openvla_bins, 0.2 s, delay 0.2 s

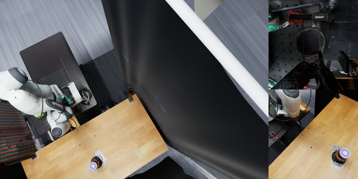R -564 280 1431, -12 -3 99, 45 89 8, 35. Camera 1539, 0 -22 -98

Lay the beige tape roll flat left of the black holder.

128 128 128 128 128 127 102
